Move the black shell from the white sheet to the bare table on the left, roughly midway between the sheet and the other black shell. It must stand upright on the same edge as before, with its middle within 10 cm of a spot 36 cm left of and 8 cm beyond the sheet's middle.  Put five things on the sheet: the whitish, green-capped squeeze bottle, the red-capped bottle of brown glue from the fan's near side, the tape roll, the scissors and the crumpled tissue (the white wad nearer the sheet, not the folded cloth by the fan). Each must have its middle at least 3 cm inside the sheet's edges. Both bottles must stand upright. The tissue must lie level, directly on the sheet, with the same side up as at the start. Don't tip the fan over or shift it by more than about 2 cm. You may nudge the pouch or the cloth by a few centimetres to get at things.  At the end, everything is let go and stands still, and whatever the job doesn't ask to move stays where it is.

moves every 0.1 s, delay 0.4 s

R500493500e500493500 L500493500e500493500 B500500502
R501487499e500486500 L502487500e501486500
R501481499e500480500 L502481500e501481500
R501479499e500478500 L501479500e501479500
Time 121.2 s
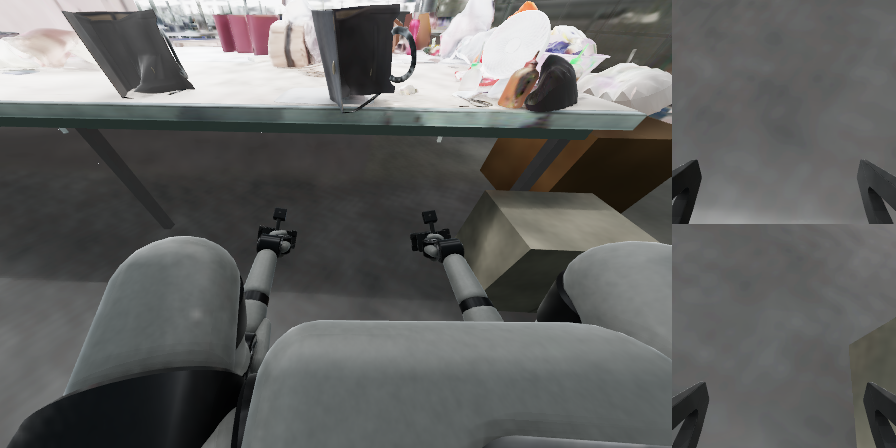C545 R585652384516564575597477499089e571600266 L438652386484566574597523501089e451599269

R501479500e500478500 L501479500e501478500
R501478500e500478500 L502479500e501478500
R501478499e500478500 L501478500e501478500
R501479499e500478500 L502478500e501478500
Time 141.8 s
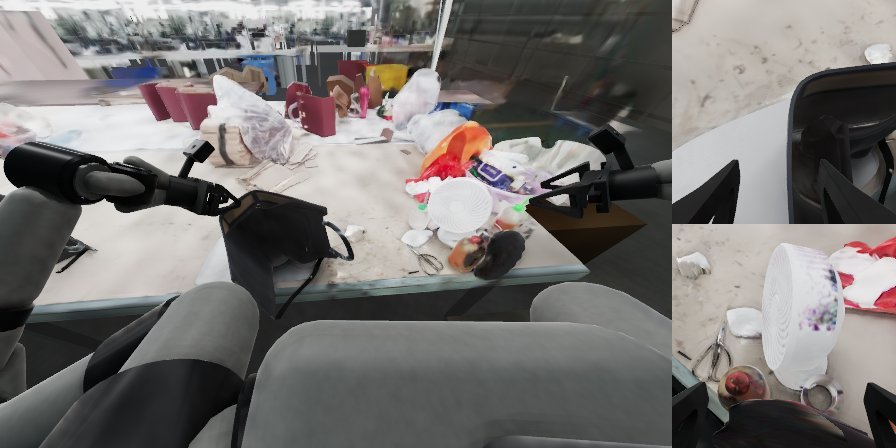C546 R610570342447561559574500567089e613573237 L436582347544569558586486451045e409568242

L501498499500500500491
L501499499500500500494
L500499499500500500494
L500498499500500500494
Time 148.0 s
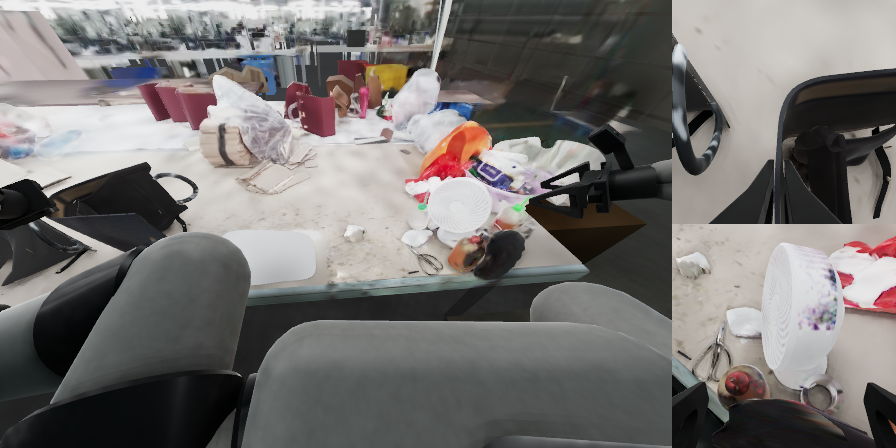C546 R610570342447561559574500567089e613573237 L326582343462568563577486562006e406554260

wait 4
L500499500500500500531
L500499500500500500532
L501500500500500500523
L501503500499500499505
L500504499
L501503499
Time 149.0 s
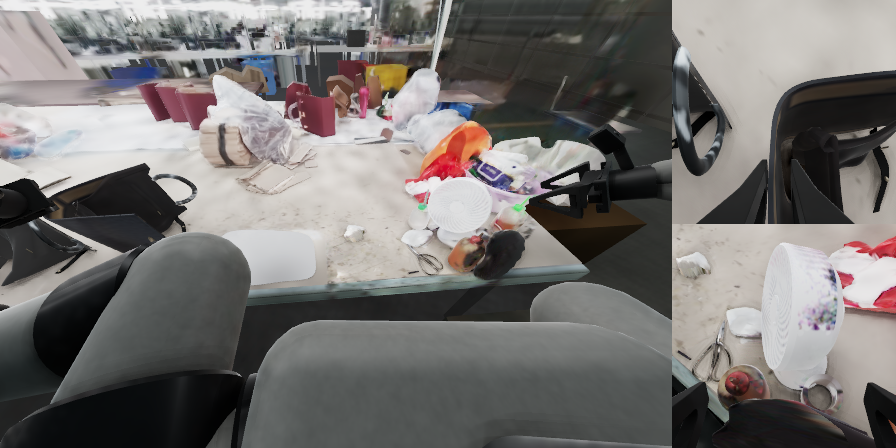C546 R610570342447561559574500567089e613573237 L326581343462567563578486562032e406554260

L500502498
L505491491
L510481483
L520478488500503501540
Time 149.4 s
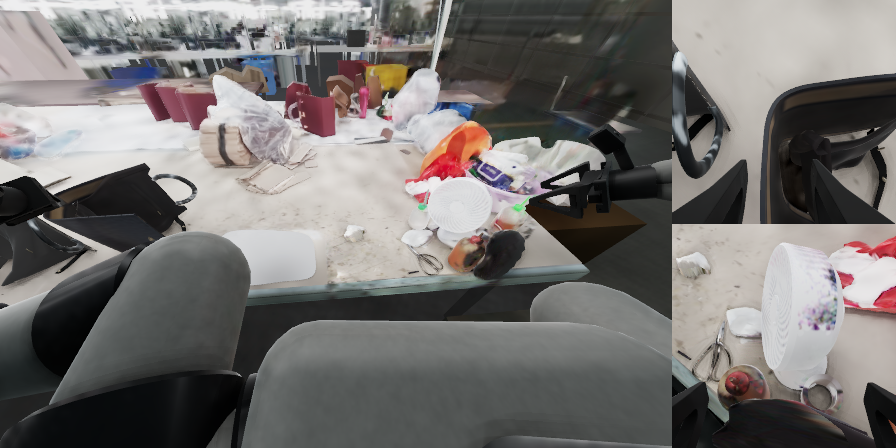C546 R610570342447561559574500567089e613573237 L326580344462567563578486561036e406554260

L525482494500505501540
L533490510501509502539
L539495524503513503519
L548494536505517504508
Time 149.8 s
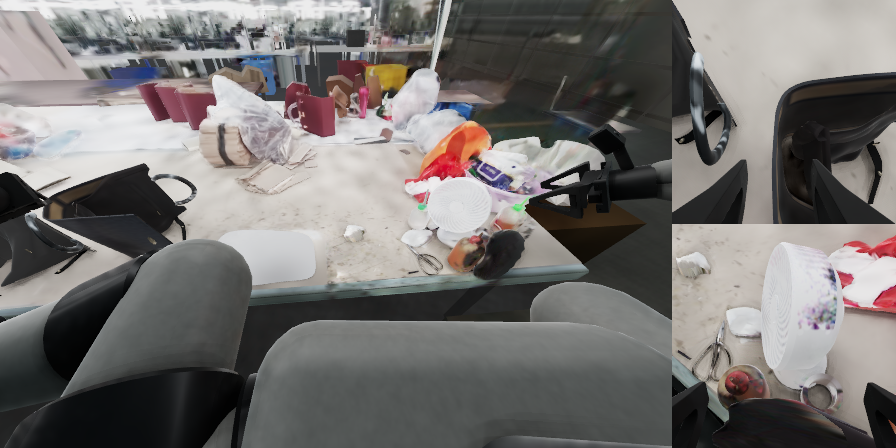C546 R610570342447561559574500567089e613573237 L329572339461566564578487561051e406557257

L551489541507518505500
L555488545508519506500
L555490545508520505500
L555492543508520503500
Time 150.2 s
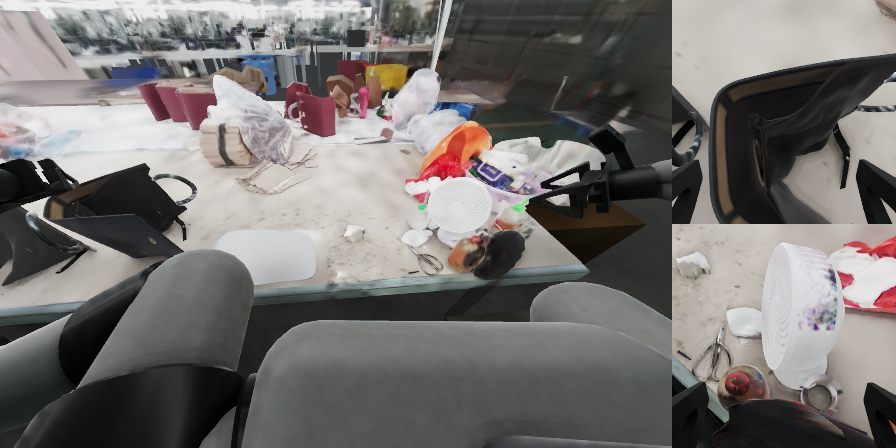C546 R610570342447561559574500567089e613573237 L344568346468561572588490547089e407561254

L556491541508520503500
L560491539507522503500
L562491536507524503500
L563497531505525502500e499493509
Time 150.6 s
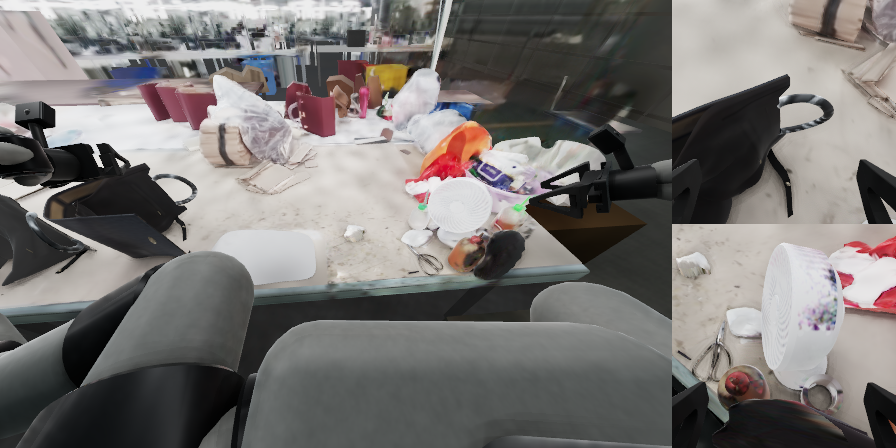C546 R610570342447561559574500567089e613573237 L365564364485550585597493521089e407562254

L564503526502526502500e499491511
L566505521501527502500
L565508516501528502500
L565512511499528503500
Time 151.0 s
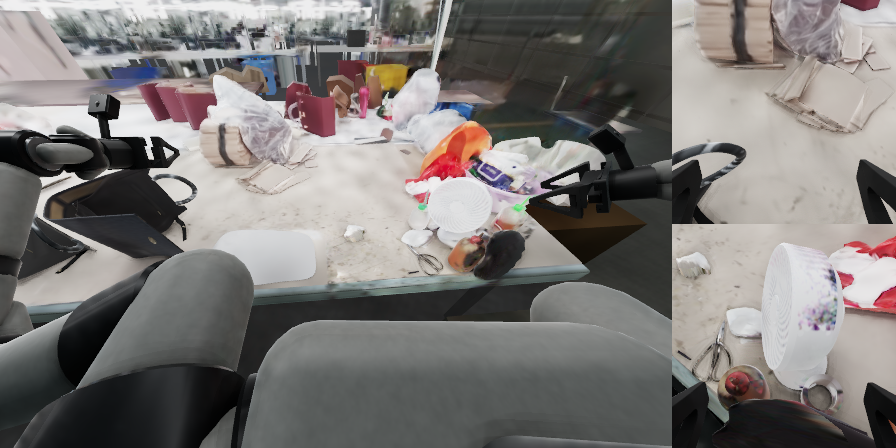C546 R610570342447561559574500567089e613573237 L390563379513543589599496488089e406560256

L564514507498528504500
L562515503498528505500
L560514501498527505500
L560518498497527506500
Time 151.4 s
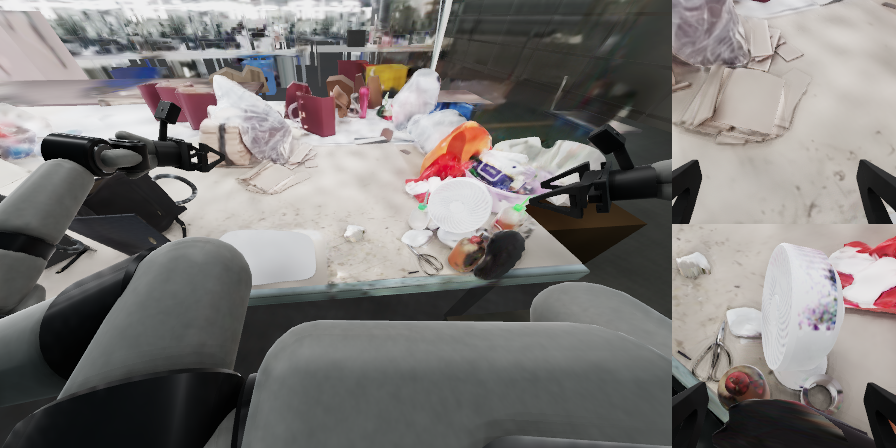C546 R610570342447561559574500567089e613573237 L418571385546544577587497450089e406555262

L561521495497528506500
L560522493498527507500
L560525492498527507500
L561526491498528508500
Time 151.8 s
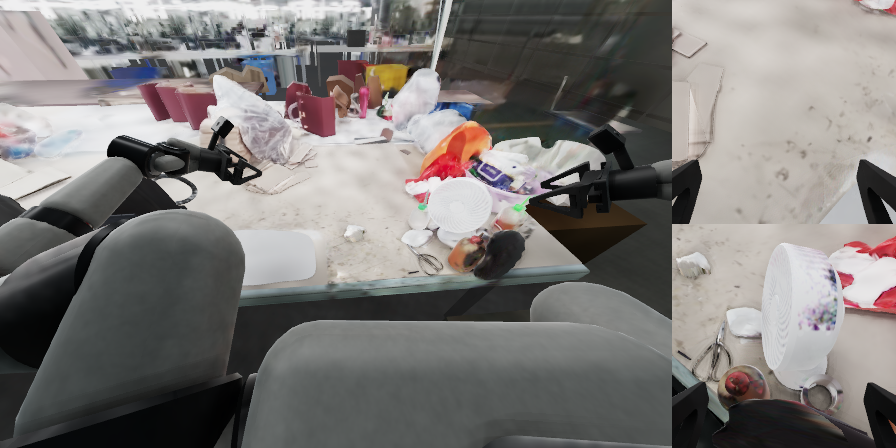C546 R610570342447561559574500567089e613573237 L443582384568554551560499420089e409553270

L560527491498527508500
L561525491499527508500
L561526491500527508500
L556524492501525508500
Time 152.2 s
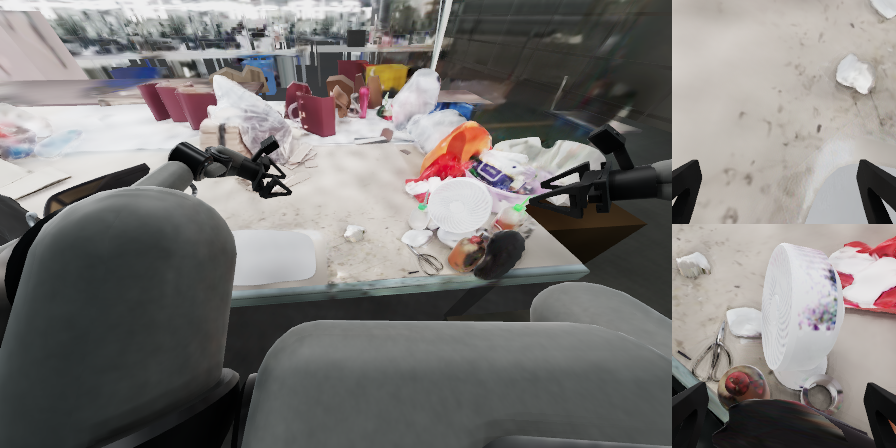C546 R610570342447561559574500567089e613573237 L466595380574564520525500403089e417557280

L550521492501522507500
L535513495501516504500
L525508496501511503500
L515505497501507503500e510491509
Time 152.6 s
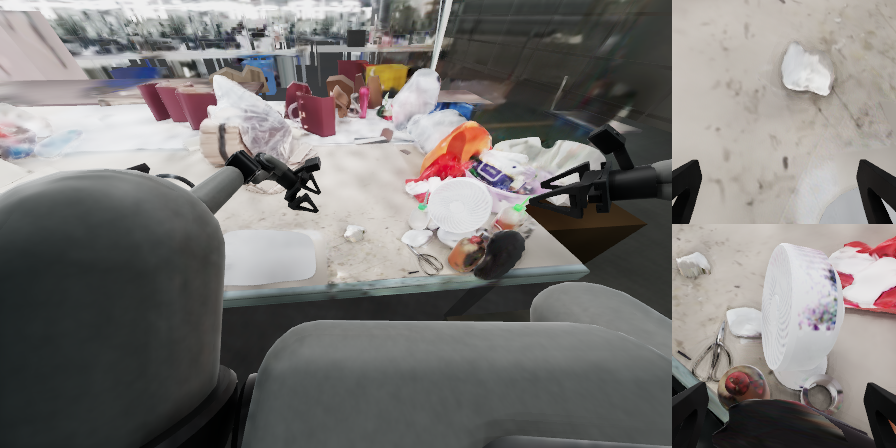C546 R610570342447561559574500567089e613573237 L489608376567573492489500401089e428561291

L510504497500505502500e507489508
L508501500501504501500
L510500501501504500500
L508501499
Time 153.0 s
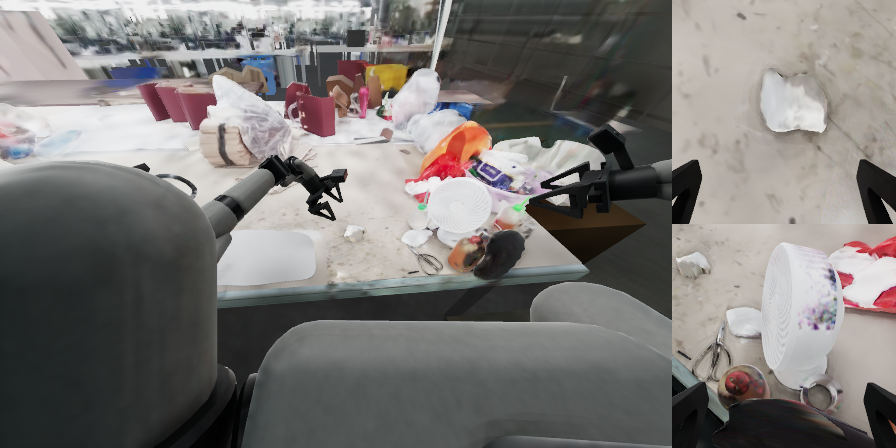C546 R610570342447561559574500567089e613573237 L500613374561577482471500404089e437562297

L503501498
hold
hold
hold
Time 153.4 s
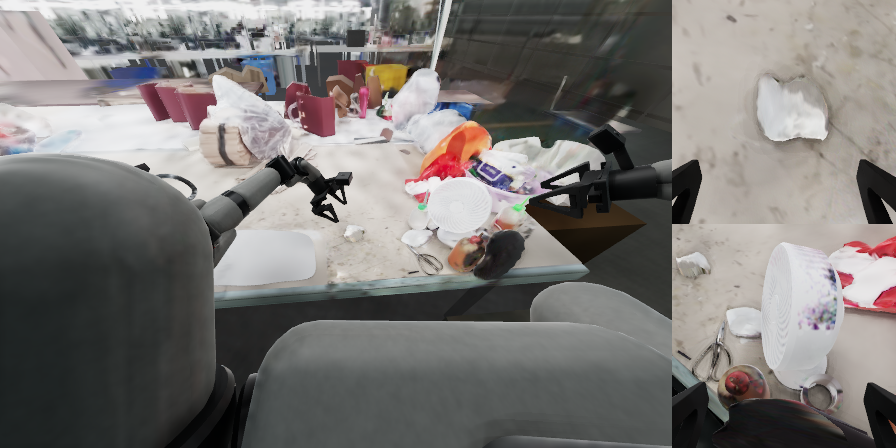C546 R610570342447561559574500567089e613573237 L503614374560577480468501405089e439561299

hold
hold
hold
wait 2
L506508496
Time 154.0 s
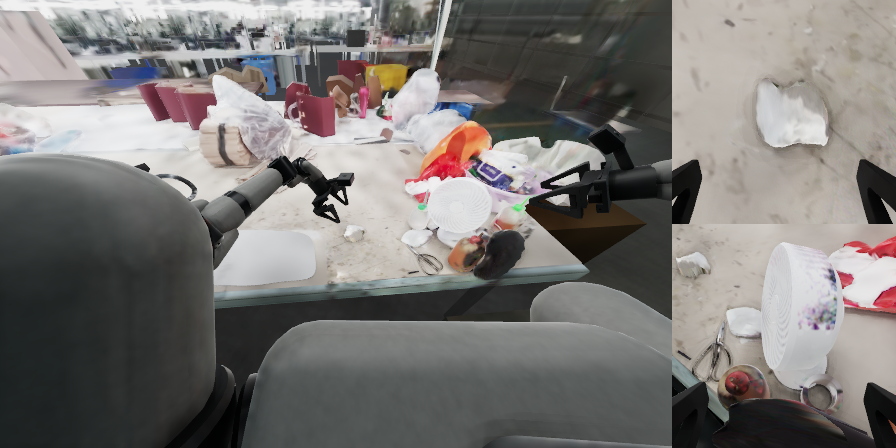C546 R610570342447561559574500567089e613573237 L504614374560578480467501406089e440561299

L513518492
L519525490
L524527489
L522522492
L518518495
L513513498e508502502
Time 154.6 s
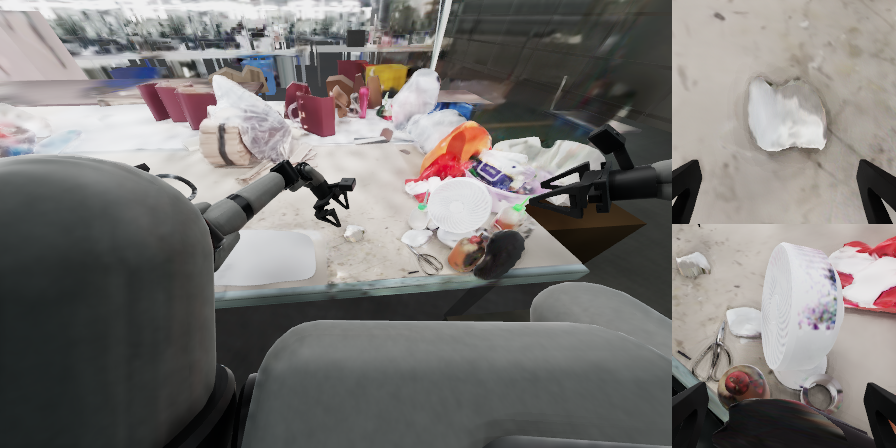C546 R610570342447561559574500567089e613573237 L506621371558578479466500406089e441563299

L510512498e507501502
L506508500
L505502503
L502501503501499499495
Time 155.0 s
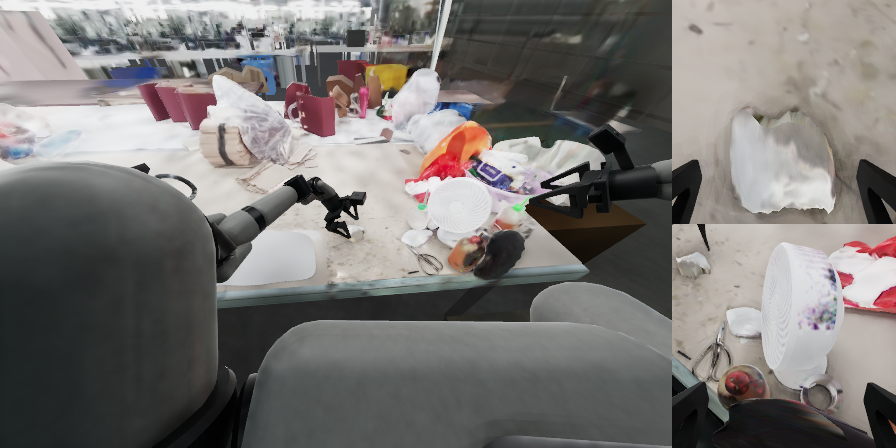C546 R610570342447561559574500567089e613573237 L514629368558578479465500406089e444567299

L501499503501499499495
L501499503501498499492
L501499503501498500492
L501499502500499500492
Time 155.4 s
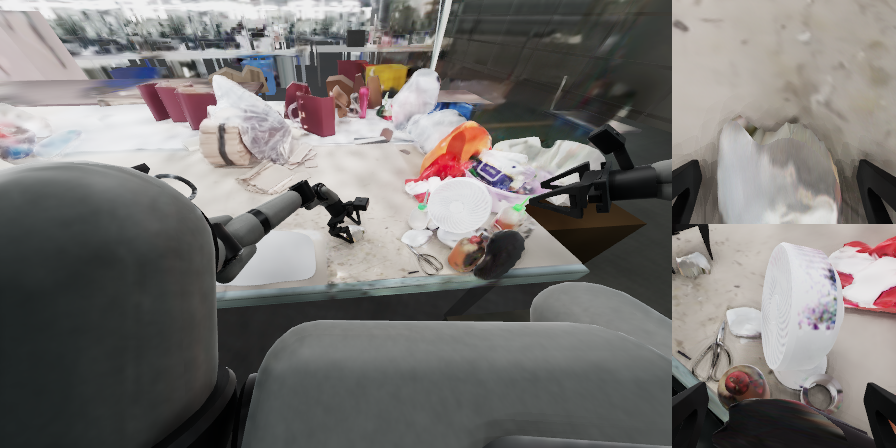C546 R610570342447561559574500567089e613573237 L515631367558578478465500406087e445567299

L500499501500499500492
L501498501500499500492
L500499501500499500492
L500499500500500500492
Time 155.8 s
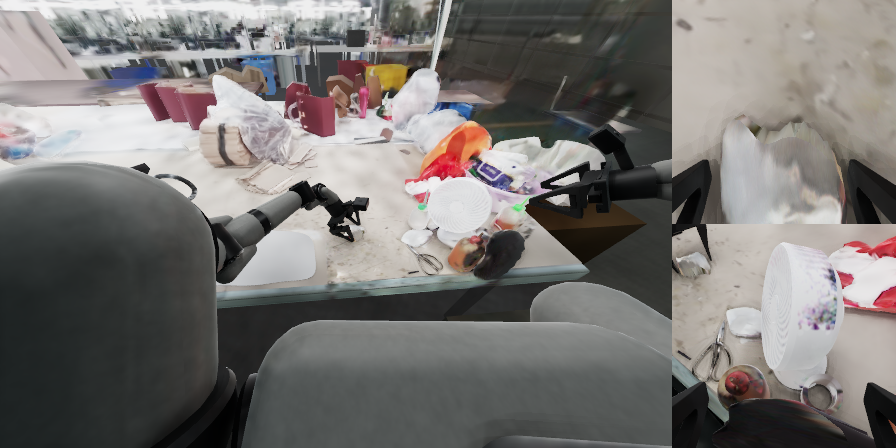C546 R610570342447561559574500567089e613573237 L515632368559578479466500406075e445568299

L500499500500500500492
L500498500500500500492
L500499500500500500495
L500499500500500500495
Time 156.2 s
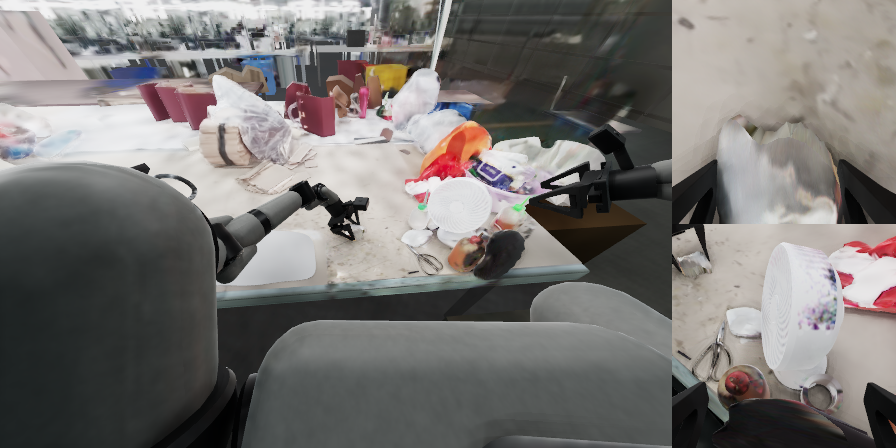C546 R610570342447561559574500567089e613573237 L515632368559578479467500406065e446568299

L495490499500500500506
L490481498
L488479497
L488482496
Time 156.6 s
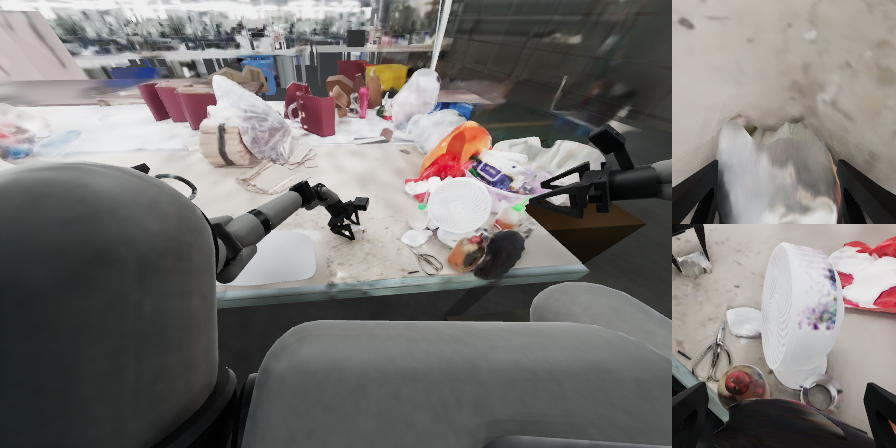C546 R610570342447561559574500567089e613573237 L515632368559578479467500406065e445567299

L495490494
L498496496
L500499496
L501499497
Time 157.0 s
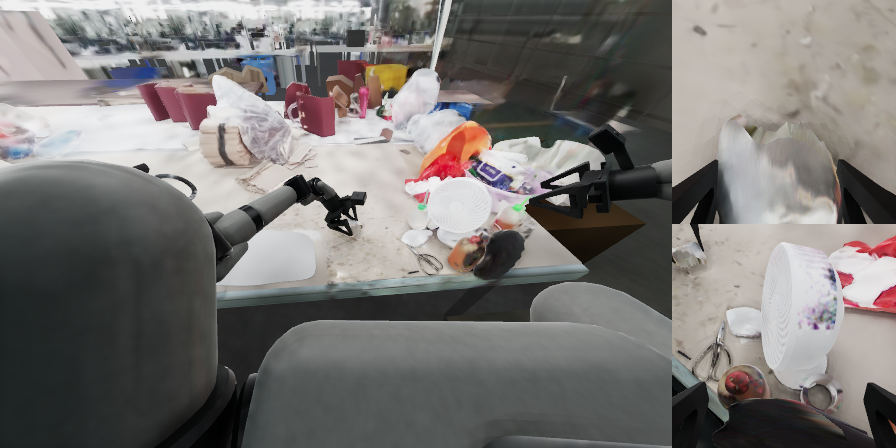C546 R610570342447561559574500567089e613573237 L512625368559578481468502405065e441565298

L501498497
L501498497
L501499498
hold
hold
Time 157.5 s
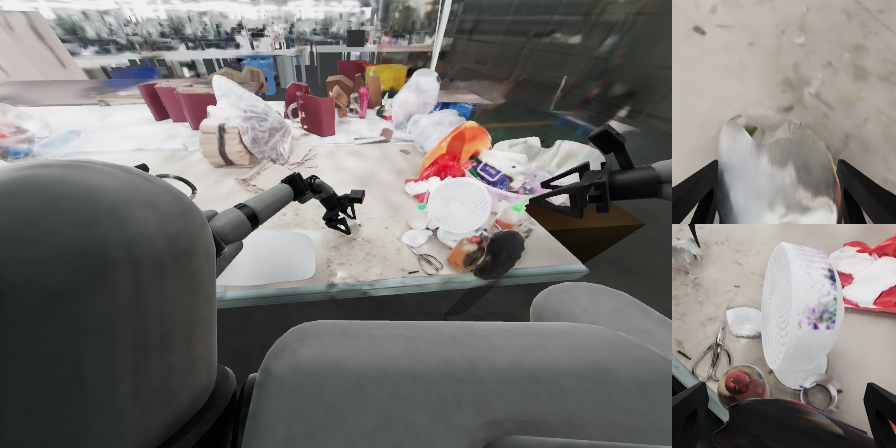C546 R610570342447561559574500567089e613573237 L511624367559578481467501406065e440564298

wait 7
L489498498
L479498496
L459500494
L446500493501499500500
L435501491
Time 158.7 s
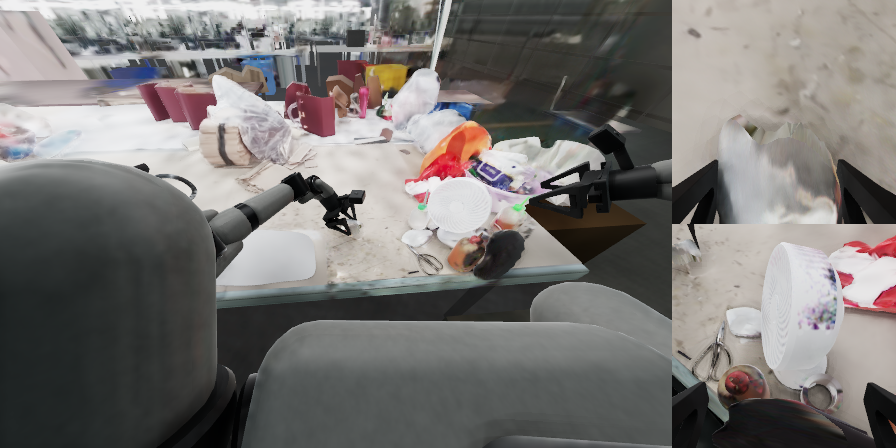C546 R610570342447561559574500567089e613573237 L511624366559578479467500406065e438564297

L433501489
L435500489500499500500
L438500489
L446501489500498500500
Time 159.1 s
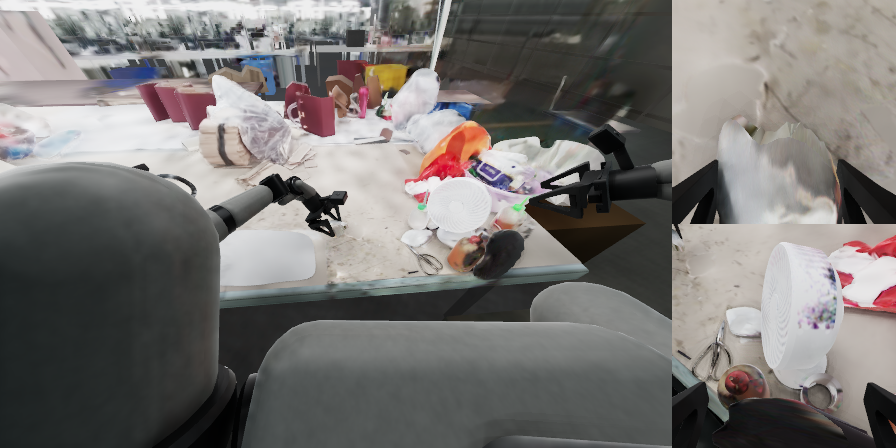C546 R610570342447561559574500567089e613573237 L492624364559578480468501405065e430561292

L453503488
L468507490
L478511494
L491515496e503501502
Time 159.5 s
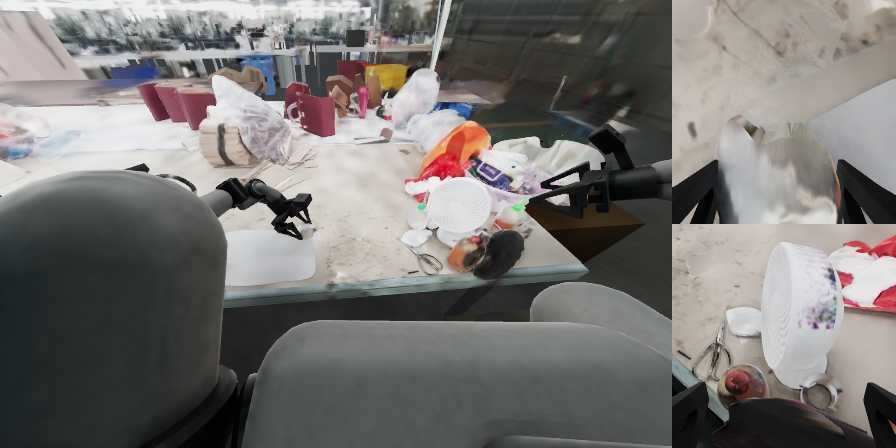C546 R610570342447561559574500567089e613573237 L468623360560578481469501405065e421558285

L498517498e506503505
L502509501
L502500504
L500499503
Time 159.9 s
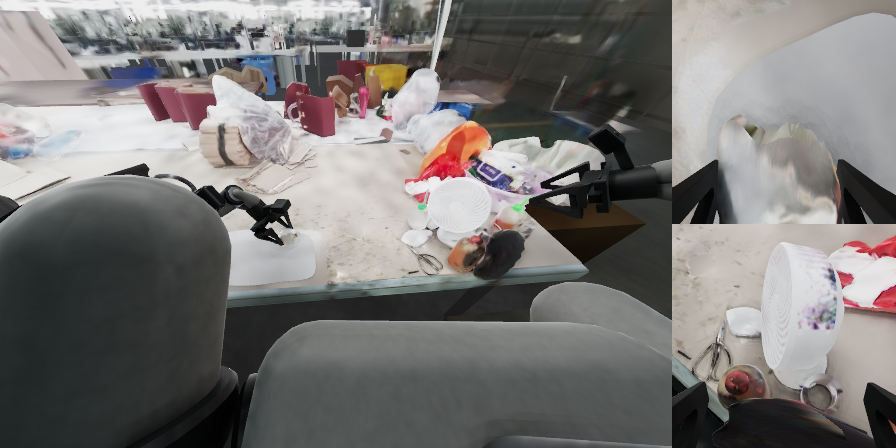C546 R610570342447561559574500567089e613573237 L457627357560578481470500405065e419557282

L499499503
L499499503
L499499503
L500499502
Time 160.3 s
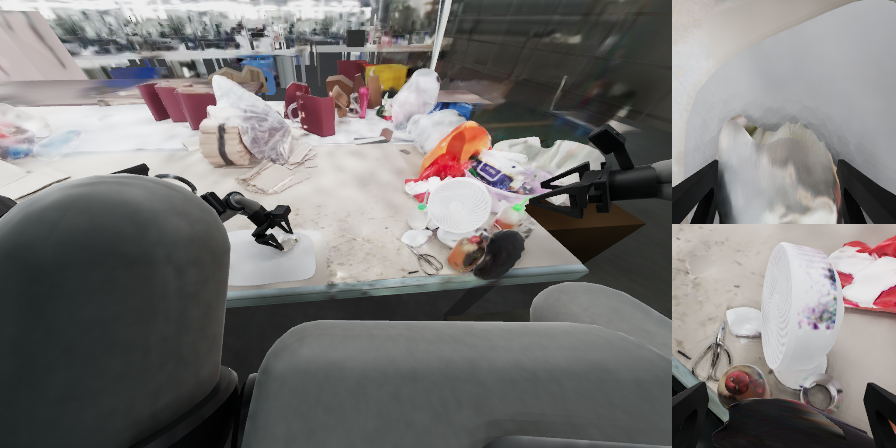C546 R610570342447561559574500567089e613573237 L458630356560577480469499405065e420558283

hold
hold
hold
L500499500500500500519
L499499500500500500519
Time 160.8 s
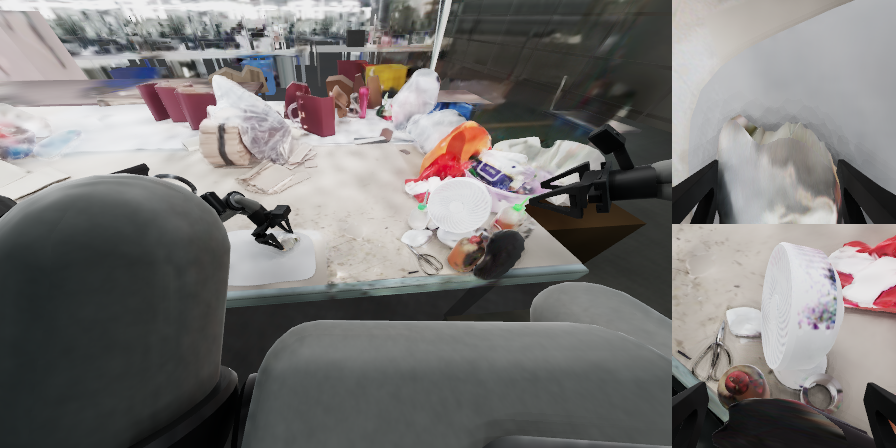C546 R610570342447561559574500567089e613573237 L458630357560578481469500405065e420558283

L500499500500500500512
hold
hold
hold
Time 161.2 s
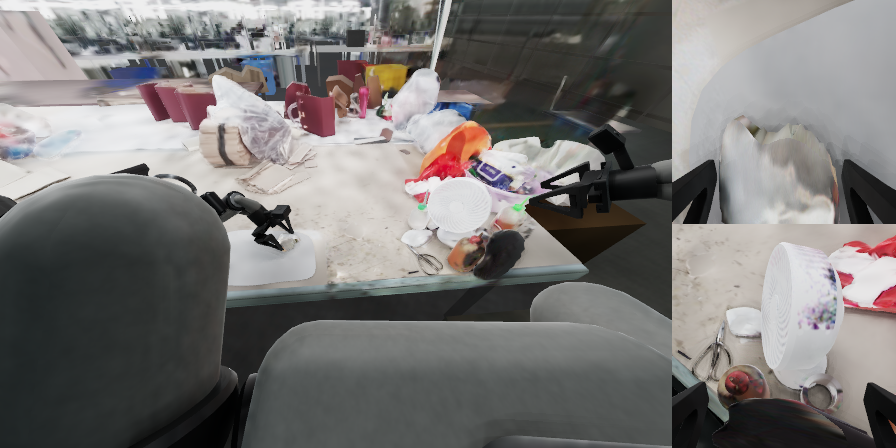C546 R610570342447561559574500567089e613573237 L458630357560578481469501405077e420558283

hold
L493488502
L486477505
L494473508499498499500
L502475508499497498500
L528485507497495496500
L549492507496493494500
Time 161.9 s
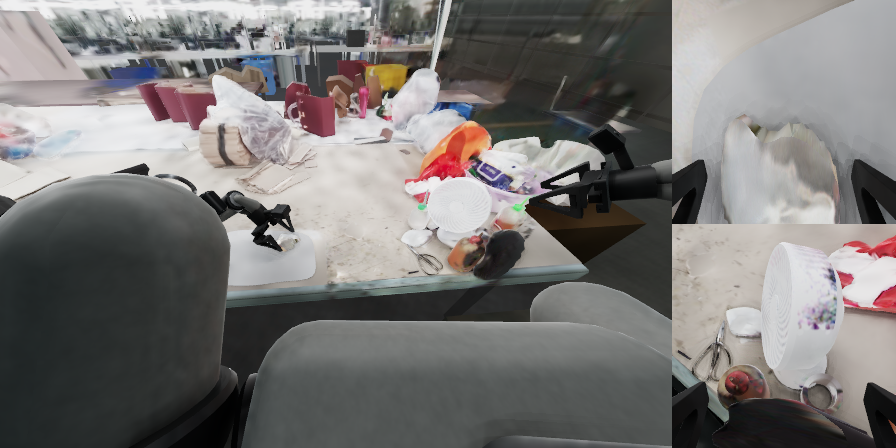C546 R610570342447561559574500567089e613573237 L457627358560578481469501405083e419557283

L567494510497491492500
L572493512497490491500e513505512
L574492513497490491500
L573491513497491491500
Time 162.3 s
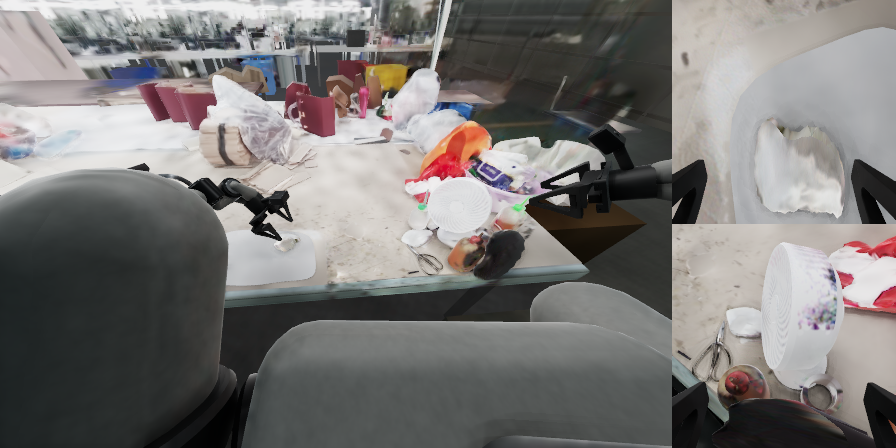C546 R610570343447561559574500567089e613573237 L464621361564575484477499403083e420554284

L574490512498490490500
L575492511498490490500
L575493510498490490500
L576495509498490489500
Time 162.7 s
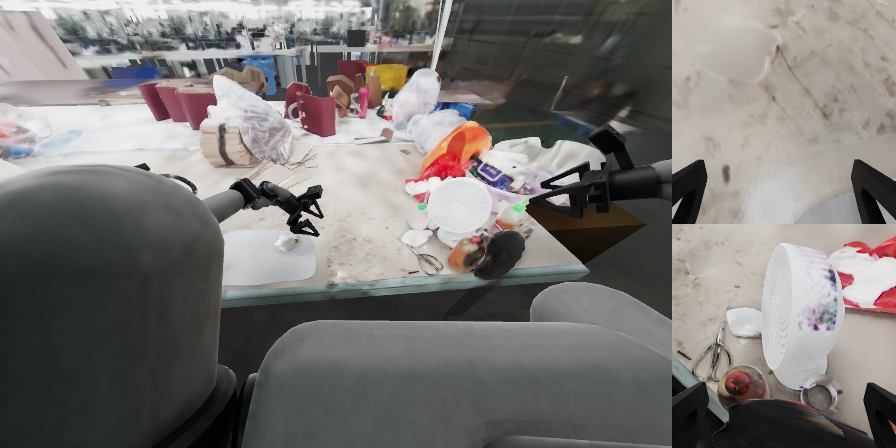C546 R610570342447561559574500567089e613573237 L492620367574567492492497400083e426559289

L575496508499490489500
L573496508500489488500
L562499506502489488500e537532500
L552500504504490489500e534531495
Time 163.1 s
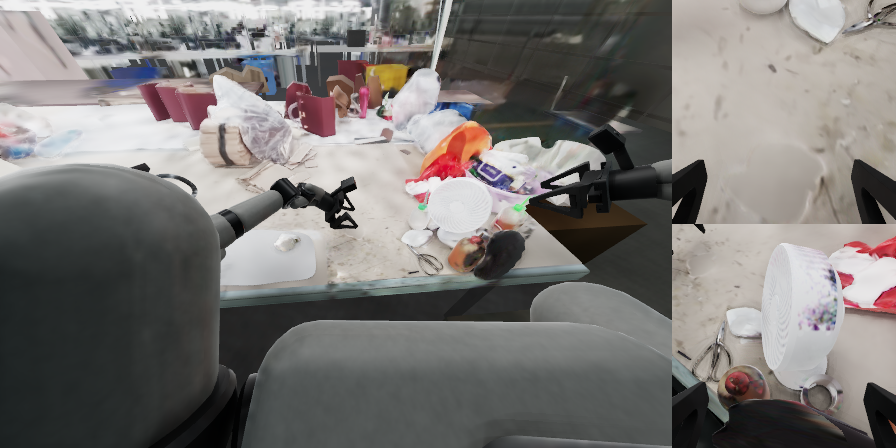C546 R610570342447561559574500567089e613573237 L522617373582557505508497400083e437567294

L536501502504492492500
L525500502504495493500
L511501501502498497500
L503501500
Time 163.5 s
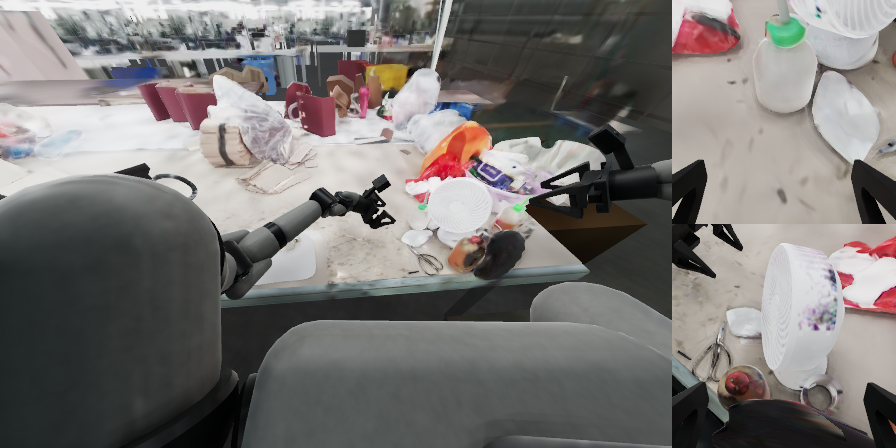C546 R610570342447561559574500567089e613573237 L545616376588544518521498402083e449576296

hold
hold
hold
L511505503
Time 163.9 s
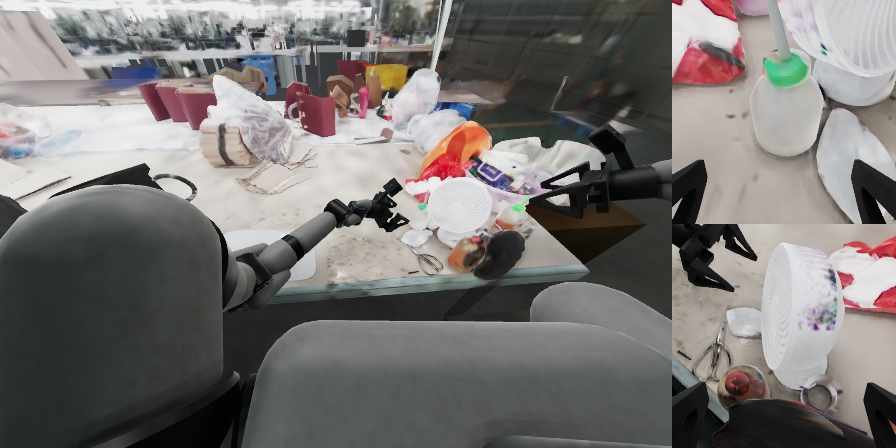C546 R610570342447561559574500567089e613573237 L554617376590537525527501404083e457582295

L522511505
L534510506
L539508507
L535507507
L530505505
L523503504
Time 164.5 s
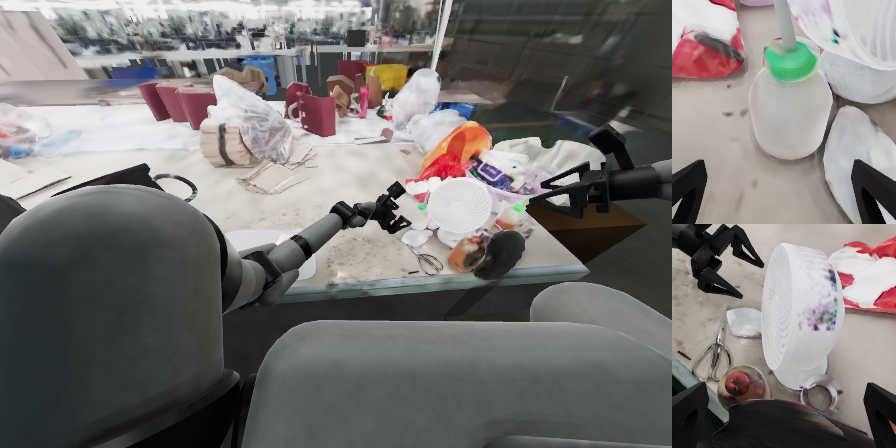C546 R610570342447561559574500567089e613573237 L560622378589538525527501404083e464582297

L520502502
L512498501500501498460
L506496499500501498460
L501496499500501499460
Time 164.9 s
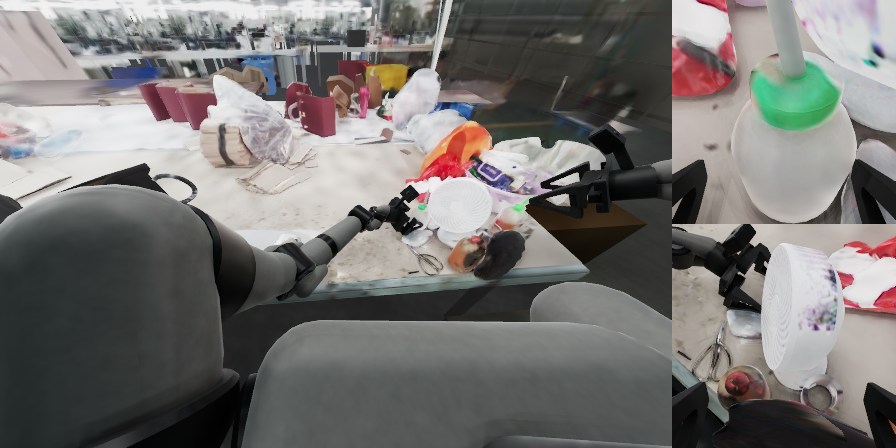C546 R610570342447561559574500567089e613573237 L571627382589538526528501404083e477580299

L500496500500501500460
L501498499500501500460
L501497499500501499460
L495493505
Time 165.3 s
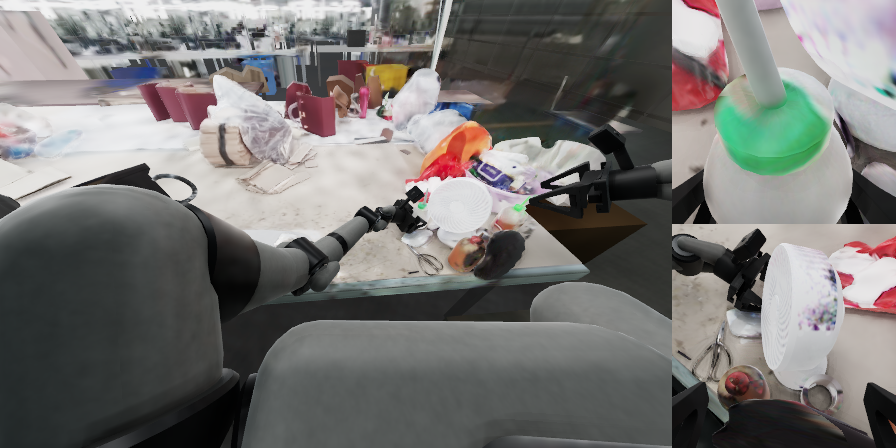C546 R610570342447561559574500567089e613573237 L574627382589537526528500404062e482578300

L491487510
L485481511
L482479508
L484484504
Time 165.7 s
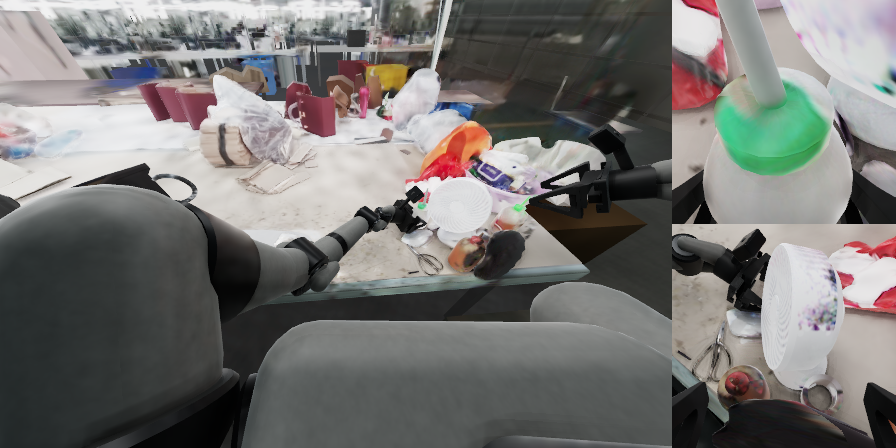C546 R610570342447561559574500567089e613573237 L574627382589537525527500404062e481578300

L486490502
L494494500
L499495500
L503495499
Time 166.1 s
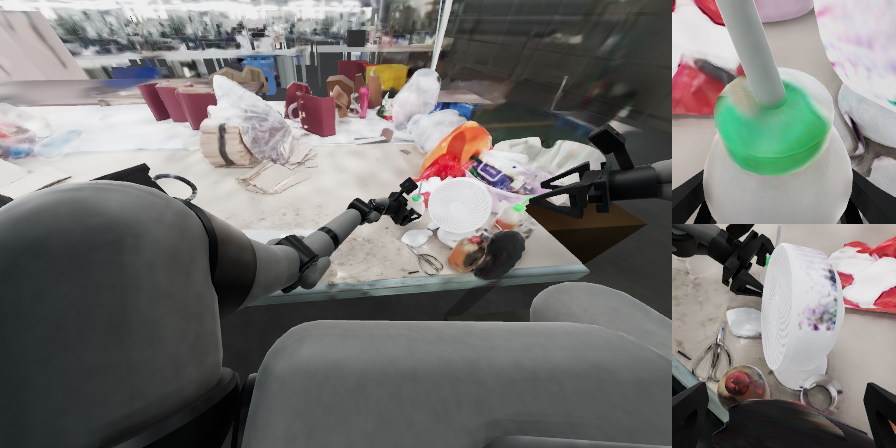C546 R610570342447561559574500567089e613573237 L567620386589536526527501404062e476578301

L503495499
L503495499
L503495499
L503495499
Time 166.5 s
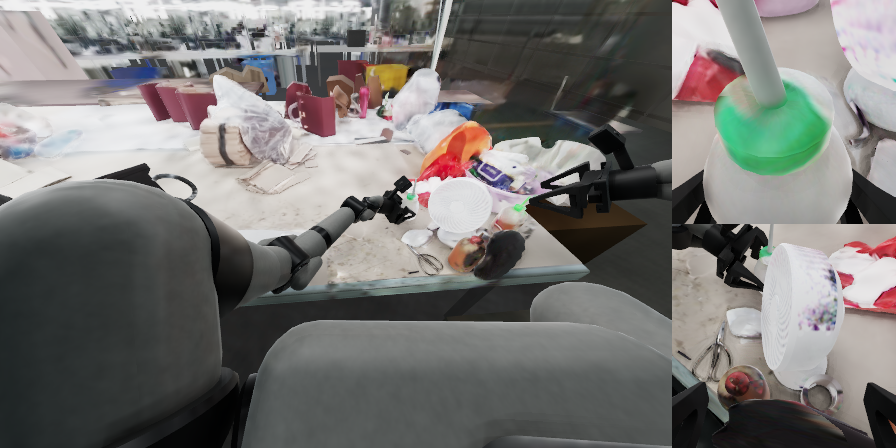C546 R610570342447561559574500567089e613573237 L564620386589537526528501404062e473578301

L502496500
L501498500
hold
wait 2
L492499499500498500490
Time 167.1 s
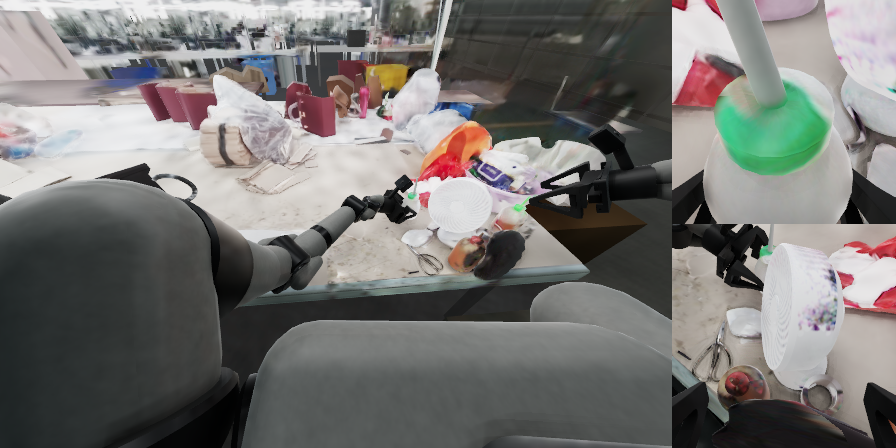C546 R610570342447561559574500567089e613573237 L565619386589537525527500404062e473578301

L484498499500497500490
L467497499500493501490
L450501500500489502490
L435502497500487502490
L427503496499486501490
L424502495499486502490
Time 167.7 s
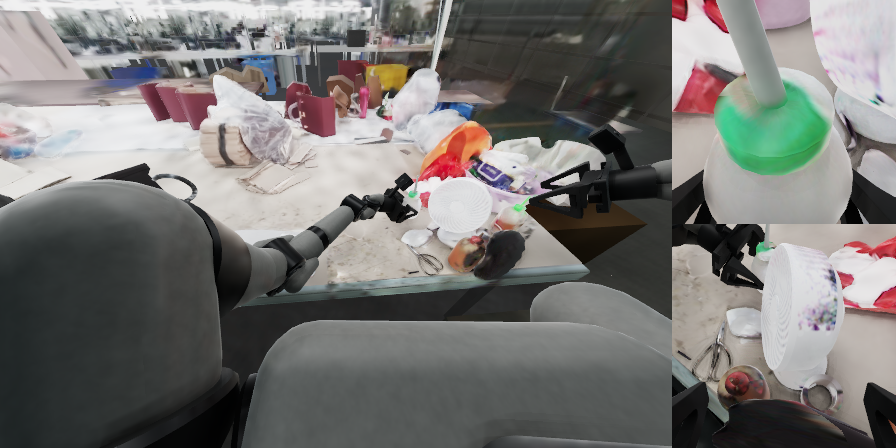C546 R610570342447561559575500567089e613573237 L561616385589536528530500405062e466580298

L423501496500485502490
L424498496500485502490e456501466
L424499495500485502490
L427500493500486501490
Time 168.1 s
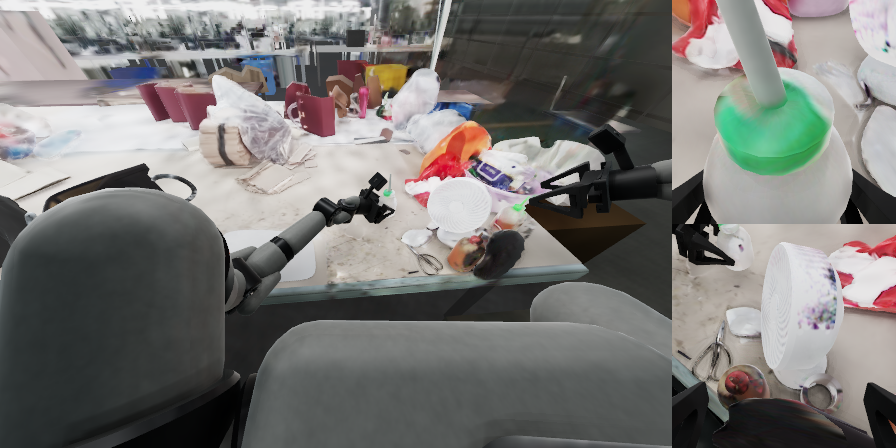C546 R610570342447561559574500567089e613573237 L535615383583536543546499411062e447583289

L428501491499487501490
L426499492500486501490
L427498491500487502490
L429501489500488502490
